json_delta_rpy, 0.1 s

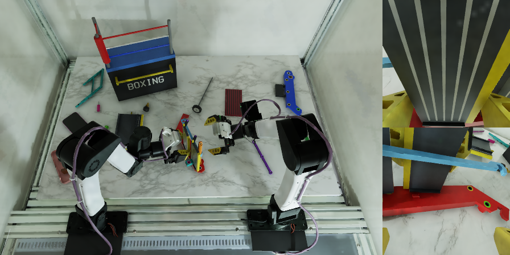R 296 -84 65, 2 91 -41, 94 13 32, 93. L 263 7 68, 29 -92 -26, -95 -30 0, 58. Camera -170 -5 946, 50 -1 -87, -1 -100 1

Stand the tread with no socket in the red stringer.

{"left": {"grip": 0.18}}
